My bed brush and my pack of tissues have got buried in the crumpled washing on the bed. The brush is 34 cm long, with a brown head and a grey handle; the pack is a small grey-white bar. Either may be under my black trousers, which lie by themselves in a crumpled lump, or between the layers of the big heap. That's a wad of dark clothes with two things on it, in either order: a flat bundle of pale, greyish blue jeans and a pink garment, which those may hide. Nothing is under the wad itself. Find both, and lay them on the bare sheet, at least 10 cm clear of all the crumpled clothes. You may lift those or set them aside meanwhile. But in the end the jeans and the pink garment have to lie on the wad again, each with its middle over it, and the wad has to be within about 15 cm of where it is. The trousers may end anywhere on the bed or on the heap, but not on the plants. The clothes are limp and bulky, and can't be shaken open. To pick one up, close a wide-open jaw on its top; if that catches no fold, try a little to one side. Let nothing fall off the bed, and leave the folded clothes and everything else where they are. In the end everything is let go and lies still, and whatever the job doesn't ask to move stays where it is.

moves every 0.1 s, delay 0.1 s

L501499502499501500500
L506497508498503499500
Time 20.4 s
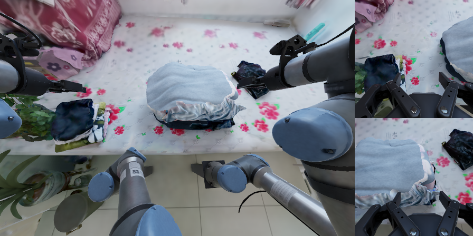C567 R582588326497588548600502503088 L399588316496588548600502506087

L513494518496507498500
L521493529494511498500
L529493539491515498500
L540496547489518498500
L552499555487520499500
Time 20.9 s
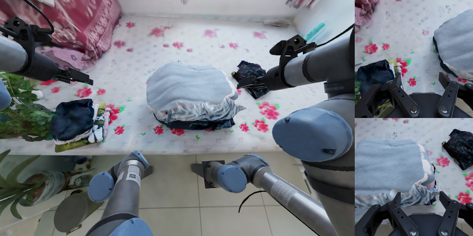C567 R582588326497588548600502503088 L407585328504592540600499490087

L567505560487522500500
L582512563486524502500
L597521560486525504500
L611529554486526506500
L622537543487525507500
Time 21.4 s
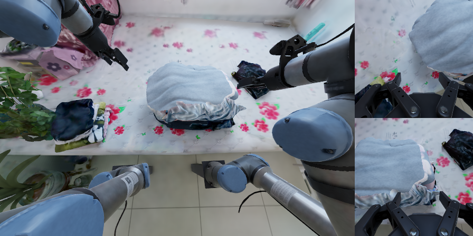C567 R582588326497588548600502503088 L447591357512598514588496453087

L628542531488525508500
L629546517490523509500
L623547504492522509500
L612546493493519508500
L594540487495516507500
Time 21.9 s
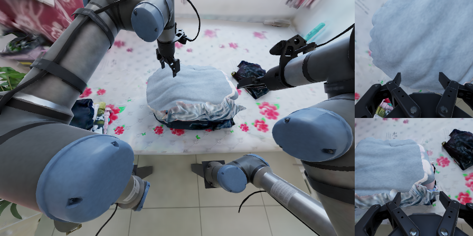C567 R582588326497588548600502503088 L503611364501600496566497425087

L571532487497511505500
L544521490498507504500
L519510495499503502500
L505502499
hold
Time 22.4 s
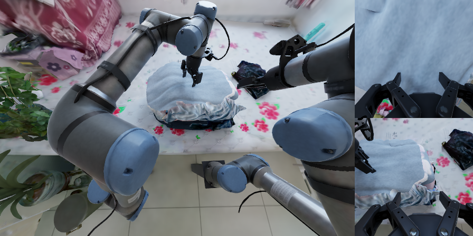C567 R582588326497588548600502503088 L522620360495600493558497418087

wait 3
L500501500
L500502500
L500503500
L499503500
L499504499
L499503499
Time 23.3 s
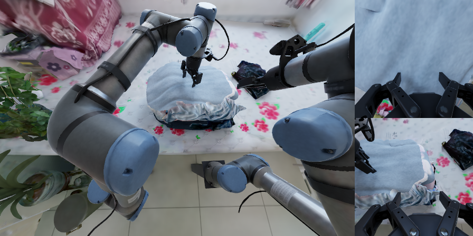C567 R582588326497588548600502503088 L522621360495600493558497418087

L500503500
L500502500
hold
L499502499
L500502500
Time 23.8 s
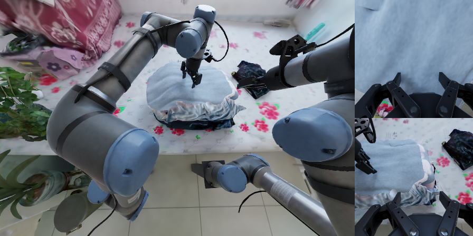C567 R582588326497588548600502503088 L522622360495600493558497418087

L499502500
L500502500
L499503499
L499503499
L499503499
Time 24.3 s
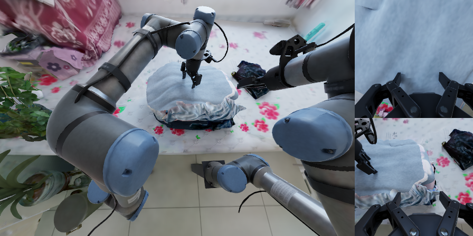C567 R582588326497588548600502503088 L522623360495600493558497418087

L500502500
hold
L500502500
L500503500
L499503499
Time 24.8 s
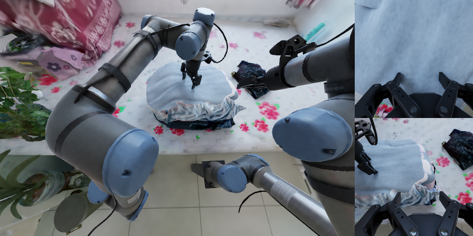C567 R582588326497588548600502503088 L522624360495600493558497418087

L499503499
L499503499
L500500500
L500500500
hold
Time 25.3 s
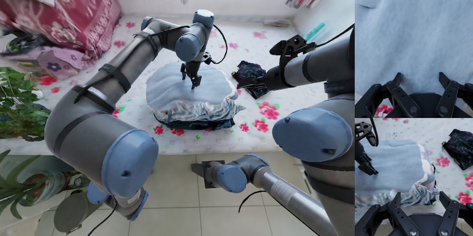C567 R582588326497588548600502503088 L522625360495600493558497418087

hold
L500498500
L500494500
L500493501500500500474
L501494501500500500474
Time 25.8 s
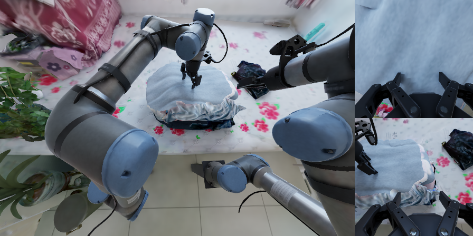C567 R582588326497588548600502503088 L522623360495600493558497418087

L500497501500500500460
L500498500500500500460
L500500500500500500460
L500500500500500500460
L500500500500500500466
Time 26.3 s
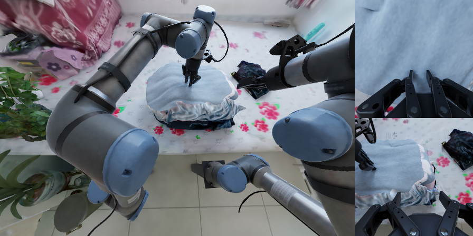C567 R582588326497588548600502503088 L522622360495600493558498418022

L500500499500500500478
L500500500500500500488
L500500500500500500489
L500499500500500500489
hold
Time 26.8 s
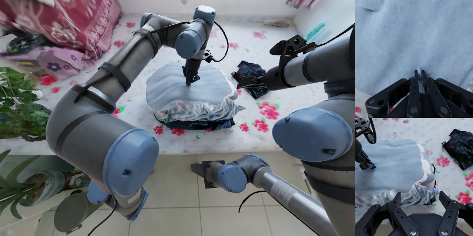C567 R582588326497588548600502503088 L522622360495600493558497418011

hold
hold
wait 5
R505497498500499500500 L500498500
R509493496500498501500 L500495500501500499490
R513490494499497501500 L500493500
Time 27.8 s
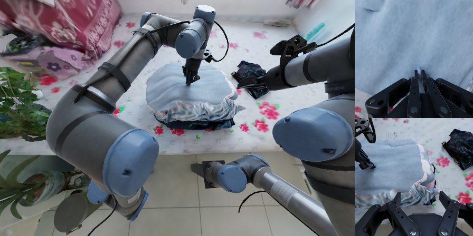C567 R583588326497588548600502504088 L522622360495600493558497418011

R512490495499497502500 L500492500
R513491495499497501500 L500493500501500499490
R513491495500497502500 L500492500
R513491494499497501500 L500492500502500499490
R508494496 L500495500
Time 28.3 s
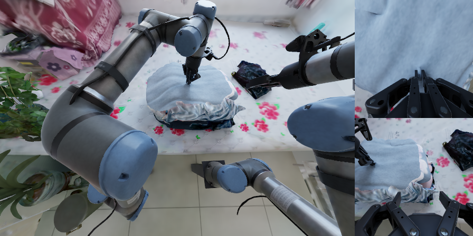C567 R589583323492588547599504509088 L522618360496600495558498418011

R519485492499495502500 L500477501504500498490
R532476486499492504500 L500458501507500496490
R546467481498490505500 L501439501510500494490
R544468481498490505500 L500437500510500493490
R544468481498489504500 L501436501510500493490
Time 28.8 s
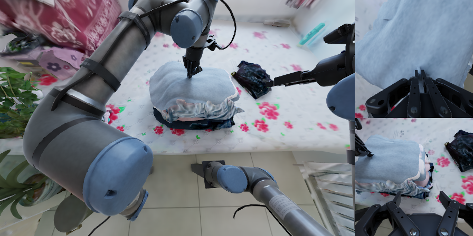C567 R601575318483589543598509519088 L522604360501600503558502418010

R544468481498489505500 L500437500510500493490
R545468481497489505500 L500437501510500494490
R545469481497490505500 L499436501510501494490
R528480488499493503500 L498452501508501495490
R512492495 L497468500505500496490
